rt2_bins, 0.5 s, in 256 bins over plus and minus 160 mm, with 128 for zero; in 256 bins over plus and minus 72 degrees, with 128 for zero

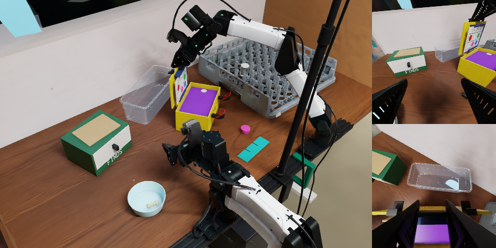R 506 42 253, 55 37 -75, 56 -83 0, 45. L 242 245 159, 99 -1 -16, -2 -100 -6, 96. Camera -356 698 881, 58 -48 -66, -63 -77 0

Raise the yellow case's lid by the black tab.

0 128 128 128 128 128 128 182 128 128 128 128 128 128 1
